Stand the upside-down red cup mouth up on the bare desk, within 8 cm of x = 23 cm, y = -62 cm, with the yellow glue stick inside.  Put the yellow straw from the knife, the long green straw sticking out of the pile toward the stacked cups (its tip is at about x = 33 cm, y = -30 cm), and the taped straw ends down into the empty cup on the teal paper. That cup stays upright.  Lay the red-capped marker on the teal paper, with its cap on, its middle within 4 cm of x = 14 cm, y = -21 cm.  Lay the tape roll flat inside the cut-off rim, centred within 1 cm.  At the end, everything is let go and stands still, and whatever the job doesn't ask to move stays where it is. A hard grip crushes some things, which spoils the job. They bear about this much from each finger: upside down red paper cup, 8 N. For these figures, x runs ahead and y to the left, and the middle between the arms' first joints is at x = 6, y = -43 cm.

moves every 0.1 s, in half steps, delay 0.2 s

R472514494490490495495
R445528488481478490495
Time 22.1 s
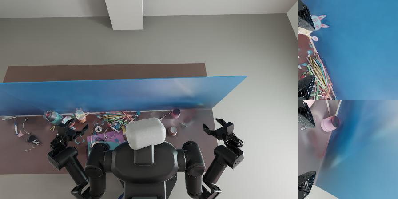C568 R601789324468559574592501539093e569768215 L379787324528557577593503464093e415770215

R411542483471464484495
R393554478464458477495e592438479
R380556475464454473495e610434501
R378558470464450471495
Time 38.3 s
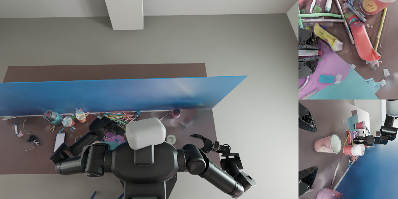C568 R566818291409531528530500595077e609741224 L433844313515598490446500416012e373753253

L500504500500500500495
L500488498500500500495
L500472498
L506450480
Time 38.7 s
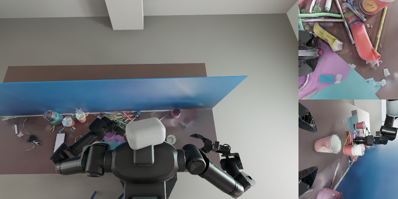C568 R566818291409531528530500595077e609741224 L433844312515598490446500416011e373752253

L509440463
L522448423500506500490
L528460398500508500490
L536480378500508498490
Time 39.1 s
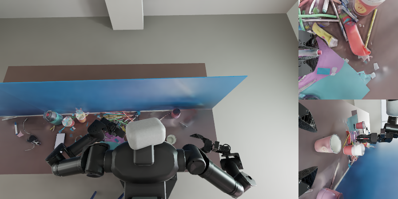C568 R566818291409531528530500595077e609741224 L435834305514599491445500416011e369746250

L538494373498508500490
L536514372496508500490
L537530381496508498490
L525544412494504498490
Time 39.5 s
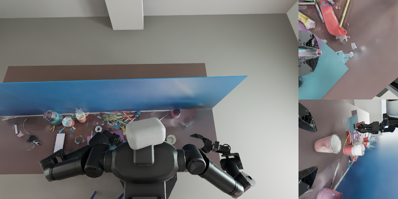C568 R566818291409531528530500595077e609741224 L442834279513599492440501420011e367740241

L517550441
L504542476
L503532490
L500516502502500500514
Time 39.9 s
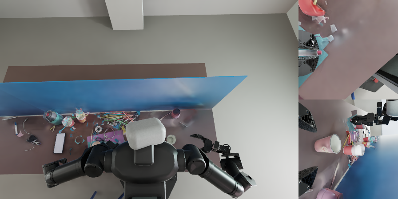C568 R566818291409531528530500595077e609741224 L445843269514598489440500420011e370742235

L500504502502500500512
L500498498500502500510
hold
hold
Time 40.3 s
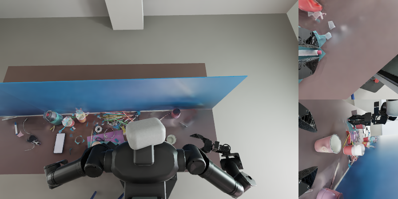C568 R566818291409531528530500595077e609741224 L445844269514598490440501420021e370743235

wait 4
L498482504
L497466508500498500500
L484454531500492500540
L470448548500488498540
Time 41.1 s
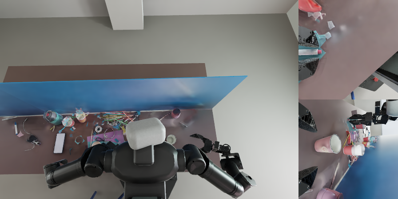C568 R566818291409531528530500595077e609741224 L444839270515598489440500420027e368739238

L448458580502484500534
L434470597502480500516
L421478612504476500507
L413482612504476502500
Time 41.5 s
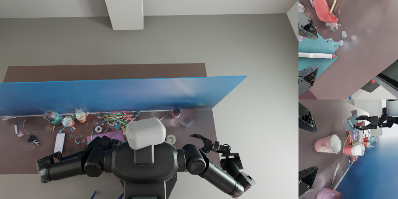C568 R566818291409531528530500595077e609741224 L435832283519598489452499412065e363730244

L408486605504474502500
L406490601502470500500
L401496593502466498500
L397498590502464498500
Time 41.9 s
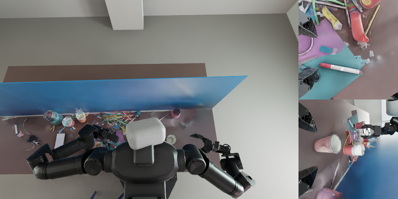C568 R566818291409531528530500595077e609741224 L418829302521597492468499405066e361724246

L392508574502462496500
L391512566502464498500
L406516543500468498500
L423514534502474498500
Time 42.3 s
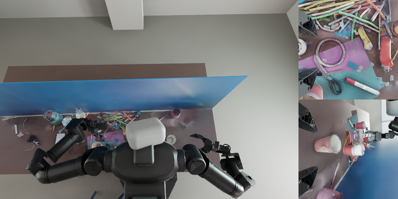C568 R566818291409531528530500595077e609741224 L398831315525597497492499400066e362727243

L457508517502484500500
L483502507502494500500
hold
hold
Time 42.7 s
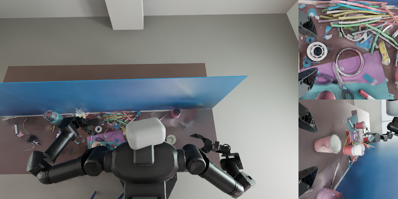C568 R566818291409531528530500595077e609741224 L391832318526597500501500400066e362728243

L496500502
L496500502
hold
hold
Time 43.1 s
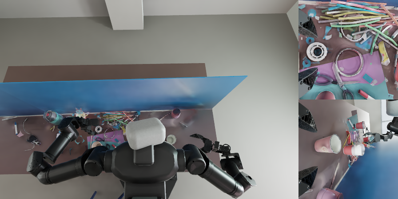C568 R566818291409531528530500595077e609741224 L391832318526596501501500400066e362728243

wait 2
L500518502
L500534502
L500548496
L500554496
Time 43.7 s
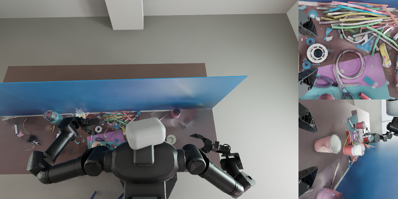C568 R566818291409531528530500595077e609741224 L391836319526596502502502400066e362728245

L498544494
L498530494
L500514496498500500493
L500504498498500502493
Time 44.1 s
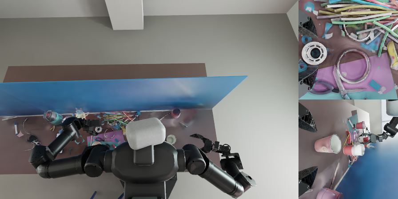C568 R566818291409531528530500595077e609741224 L391844319526596501502501400066e362728250

L500502498500502500486
L502500498500502500486
L498500498498500502486
L498500500500500502488
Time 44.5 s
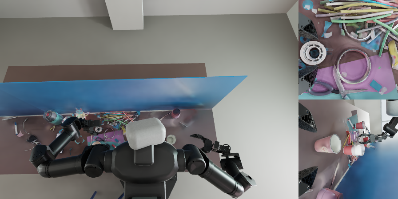C568 R566818291409531528530500595077e609741224 L391845319526597501502500400053e362728251

L502500498500502500489
L502500498500500500493
L500500500500500500493
L500500500500500500493
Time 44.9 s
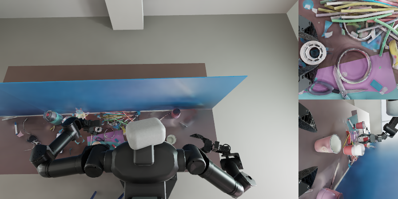C568 R566818291409531528530500595077e609741224 L391845319526597501501500400052e362728251

L500486500500500500505
L500472500
L520460496
L541458487
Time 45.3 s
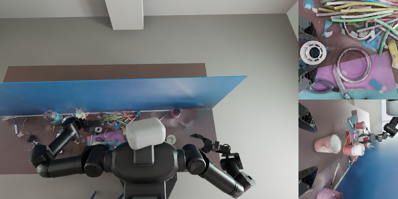C568 R566818291409531528530500595077e609741224 L391841318525597500501500400052e362727249

L576470474
L599484468
L599492466
L585498466
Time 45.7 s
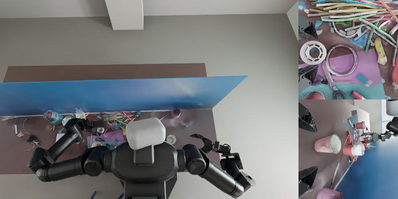C568 R566818291409531528530500595077e609741224 L403836314525597501502501400052e362727246

L545500483
L519500491
hold
hold
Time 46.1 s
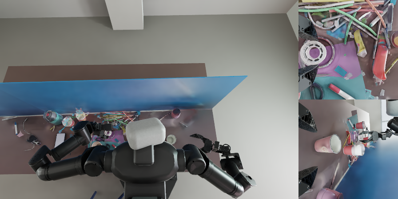C568 R566818291409531528530500595077e609741224 L414836310526597501501500400052e362728247

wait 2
L502510500
L504522500
L500530498
L500532498
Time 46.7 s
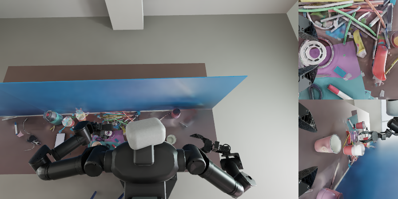C568 R566818291409531528530500595077e609741224 L415838310526597501501501400052e362729248

L500526498
L500520498
L500512500500500498514
L500504500500500500507
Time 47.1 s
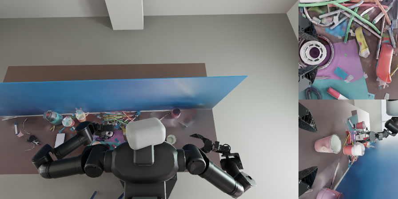C568 R566818291409531528530500595077e609741224 L415843310526597501501500400053e363731249

hold
hold
hold
hold
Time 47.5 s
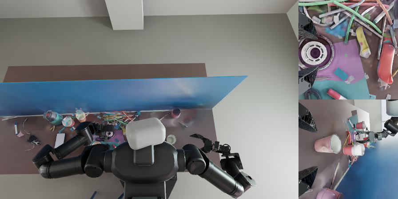C568 R566818291409531528530500595077e609741224 L414843310526597501501501400060e362731249

L498480498
L494458498
L476432500500508502493
L476448500500508504493
L466438501504510504486
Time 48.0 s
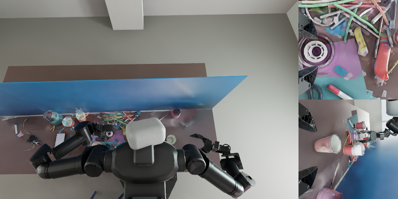C568 R566818291409531528530500595077e609741224 L412835309525597499498499400056e362727245

L445416488500520506486
L421400490501522508486
L406404495505524510486
L400408492505526512486
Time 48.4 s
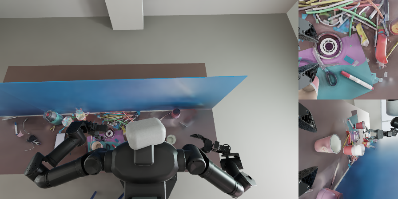C568 R566818291409531528530500595077e609741224 L401818305521598494481498402039e364724233

L390418493503528514486
L386424497503532514489
L378436499505534514494
L374444500507534515500
